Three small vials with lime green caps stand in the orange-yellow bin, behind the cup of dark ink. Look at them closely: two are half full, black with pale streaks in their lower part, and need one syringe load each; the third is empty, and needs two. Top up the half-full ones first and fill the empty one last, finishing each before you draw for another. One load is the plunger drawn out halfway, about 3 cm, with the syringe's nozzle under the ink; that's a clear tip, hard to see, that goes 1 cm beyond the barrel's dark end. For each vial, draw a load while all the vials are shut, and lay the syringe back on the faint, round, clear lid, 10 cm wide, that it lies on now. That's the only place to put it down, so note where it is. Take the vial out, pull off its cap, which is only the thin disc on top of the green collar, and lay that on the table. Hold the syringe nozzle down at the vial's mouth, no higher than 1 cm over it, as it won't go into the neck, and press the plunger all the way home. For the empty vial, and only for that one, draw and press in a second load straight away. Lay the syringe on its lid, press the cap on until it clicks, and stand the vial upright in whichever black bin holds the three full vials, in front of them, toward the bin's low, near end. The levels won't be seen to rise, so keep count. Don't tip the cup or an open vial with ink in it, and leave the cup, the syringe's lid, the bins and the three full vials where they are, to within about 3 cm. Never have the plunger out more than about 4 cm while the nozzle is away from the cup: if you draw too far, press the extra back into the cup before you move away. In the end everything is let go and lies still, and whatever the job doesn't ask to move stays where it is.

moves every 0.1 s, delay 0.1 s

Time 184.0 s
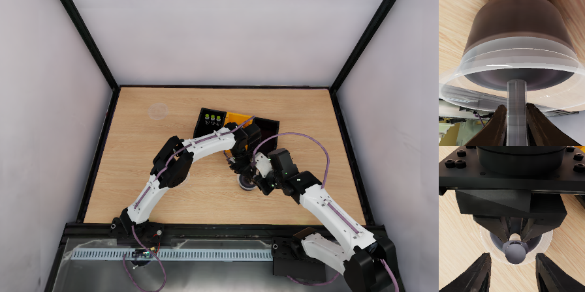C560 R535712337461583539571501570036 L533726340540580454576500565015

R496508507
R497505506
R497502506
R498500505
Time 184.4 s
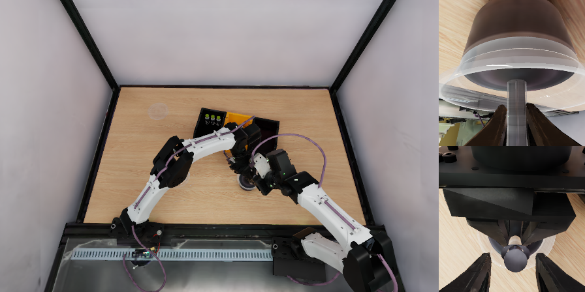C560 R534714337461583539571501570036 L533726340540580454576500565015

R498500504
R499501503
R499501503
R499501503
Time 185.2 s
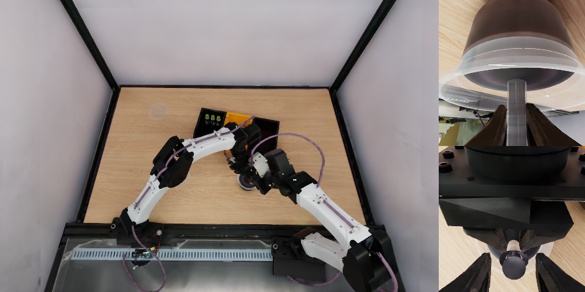C560 R534714339462583541573500569036 L533726340540580454576500565015

hold
hold
R500500500500499500463
R500500500500499500463
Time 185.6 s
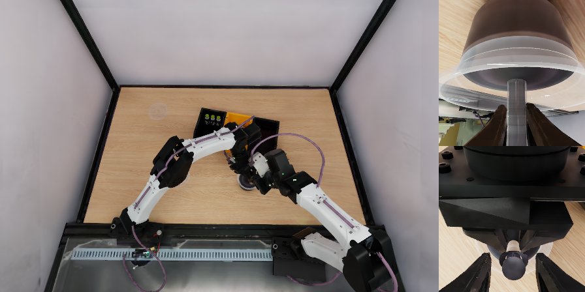C560 R534714339462583541573500568027 L533726340540580454576500565015

R500500500500499500481
R500500500500499500484
R500500500500499500484
R500500500500499500484
R501498499
R501496499
R501493498
R501490497
R501486497
R502483496
R502483496
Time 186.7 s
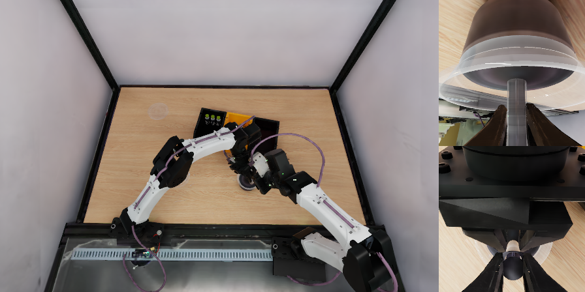C560 R534714339462583541573499568016 L534725340540579454576500565015

R501484497
R500486497 L498502501
R500486498 L498502502
R500486498 L498502502
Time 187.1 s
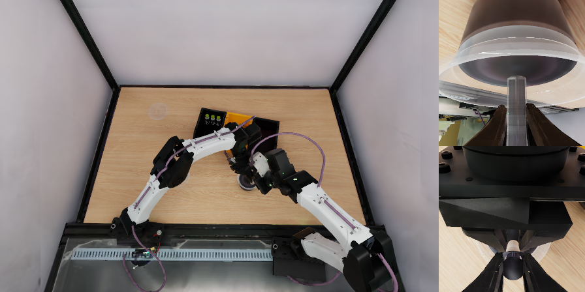C560 R534713338463584540573499568016 L534725339541579453576499565015

R500486498 L498502501
R499487498 L498502502
R499490499 L497503502
R498494500 L497503503
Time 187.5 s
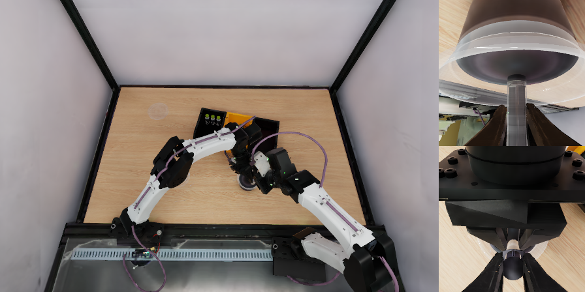C560 R535711338463584540573499568016 L534725339541578453576499565015

R498497500 L497503503
R497499500 L497502502
R497499500 L497502502
R497499500 L497502502
R497499500 L497502502
R498499500 L497502502
R498499500 L497502502
R498499500 L497502502
R498500500 L498502501
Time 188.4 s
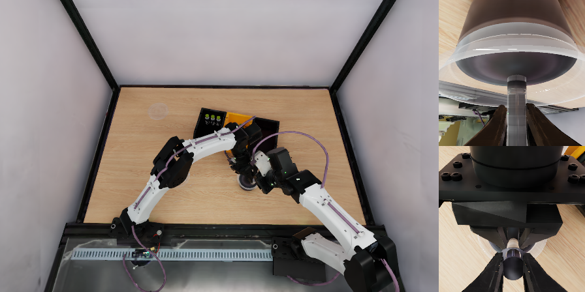C560 R535710338463583541573499569016 L534725339541579454576499565015

L498502501
L498501501
hold
hold
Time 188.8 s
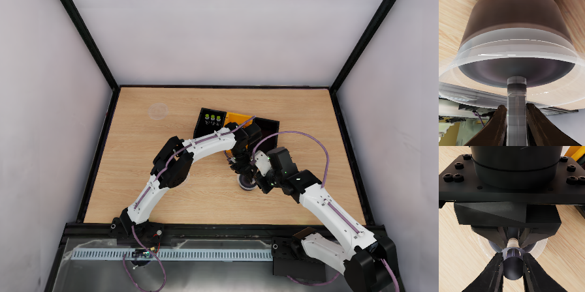C560 R535710338462583541572499569016 L534725340540579454576499565015

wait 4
R501499500
R501497499
R501495499
R502492498
R502490498
R503488497
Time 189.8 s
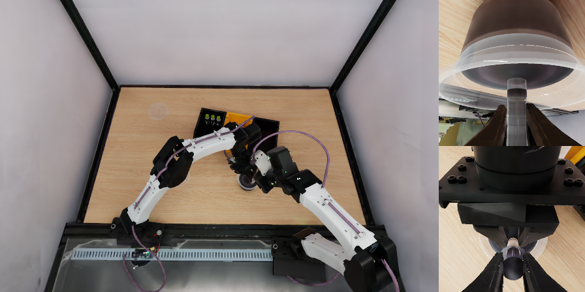C560 R535709338462583541572499569016 L534725340540580454576500565015

R502491496
R502494497
R502497497 L501500498
R502498497 L501500498
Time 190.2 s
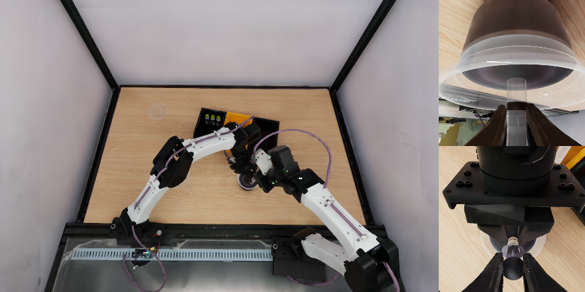C560 R535706338461582541572499569016 L533725340540580454576500565015

R502499498 L501500499
R502499498 L502499499
R502499498 L502499499
R502500498 L502499499
